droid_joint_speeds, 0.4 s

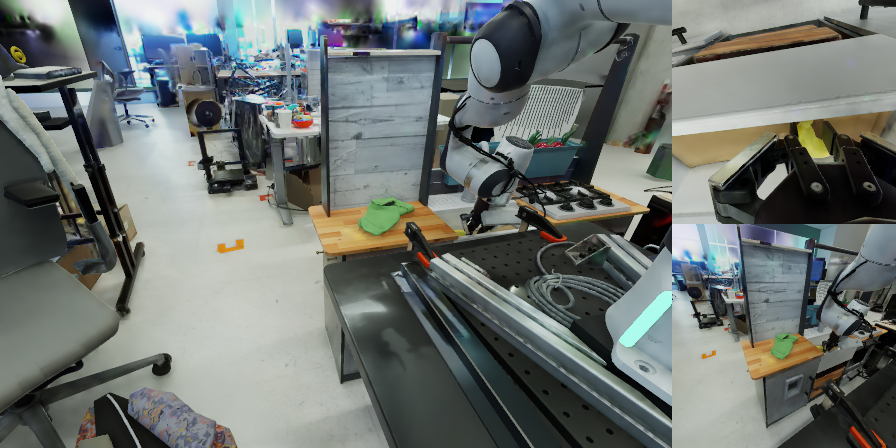R joints 2 85 -22 -75 81 162 -64, 633 -240 -51, 29 -5 -96, 17 98 0, 30. Camera -139 415 497, 85 -22 -49, -25 -97 0

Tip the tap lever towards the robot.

[0.02, -0.12, 0.00, -0.14, 0.03, 0.00, -0.06, 0.65]
